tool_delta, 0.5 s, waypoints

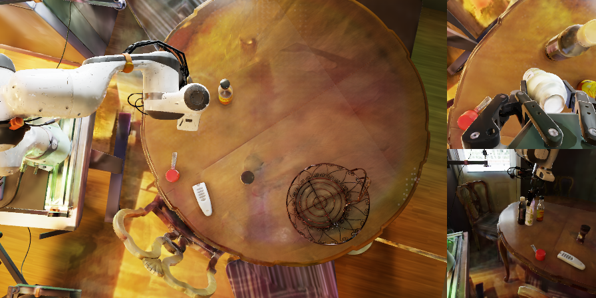R -141 1238 302, -21 96 18, 76 4 65, 53. Camera 1444, 0 99 12, 100 0 0

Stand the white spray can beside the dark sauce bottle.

R490488538495497498460
